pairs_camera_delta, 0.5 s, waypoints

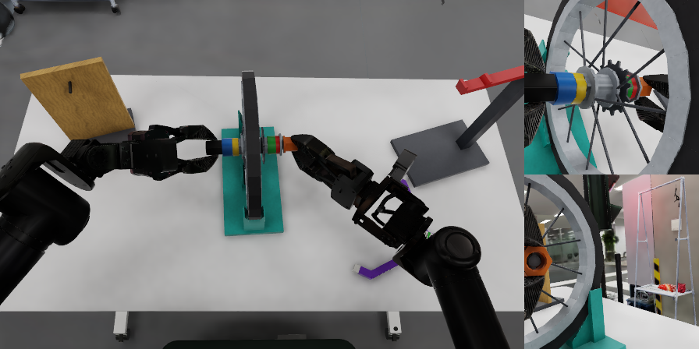R 64 -60 804, -74 -57 35, 1 52 85, 28. L -98 -53 793, 68 -11 73, 4 99 11, 28. Camera 861, 3 -42 -90

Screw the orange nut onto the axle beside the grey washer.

R: position x=-4 y=+1 z=-3 rotation rx=-36.0 ry=+1.6 rz=-2.1 grip=-28 | L: position x=-1 y=+5 z=+0 rotation rx=+38.0 ry=-2.2 rz=+2.0 grip=-28
